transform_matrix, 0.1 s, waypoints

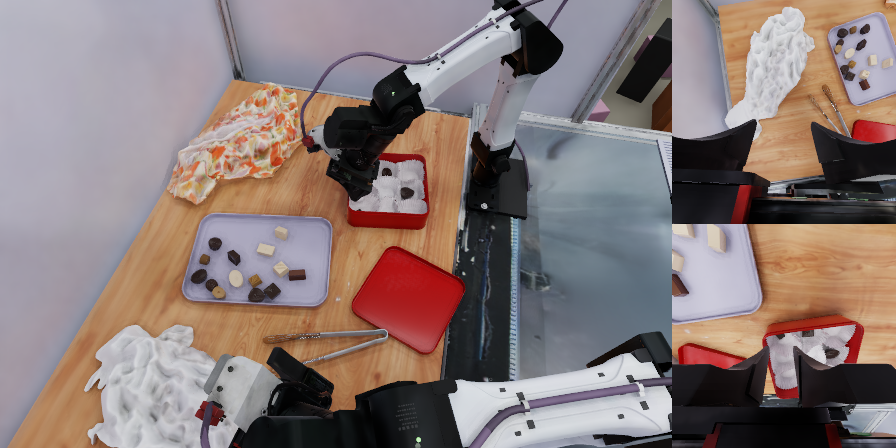R 296 -139 96, 42 1 -91, 5 -100 1, 38. L 301 367 232, 75 -12 -64, -16 -99 0, 86. Camera 192 428 817, 14 -54 -83, -97 -24 -1
right matrix: 0.904 0.047 0.424 0.296 0.046 -0.999 0.012 -0.139 0.425 0.008 -0.905 0.096; gripper: 0.038
left matrix: 0.636 -0.161 0.755 0.301 -0.103 -0.987 -0.124 0.367 0.765 0.001 -0.644 0.232; gripper: 0.086

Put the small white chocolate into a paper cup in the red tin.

right matrix: 0.911 -0.032 0.411 0.362 -0.028 -1.000 -0.015 -0.092 0.411 0.002 -0.912 0.100; gripper: 0.037
left matrix: 0.637 -0.163 0.753 0.301 -0.105 -0.987 -0.124 0.367 0.764 0.001 -0.646 0.232
